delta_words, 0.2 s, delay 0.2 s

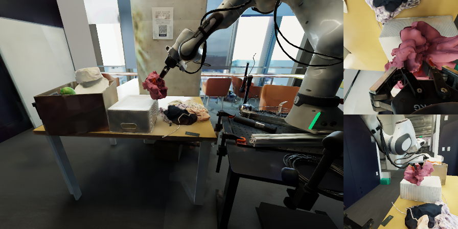R -80 156 968, -55 81 21, -17 13 -98, 43. Camera 482, 0 40 92, 100 0 0

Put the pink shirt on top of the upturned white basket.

R left 75 down 9 away 30 tipnear 1 cw 8 tipleft 5 close 39
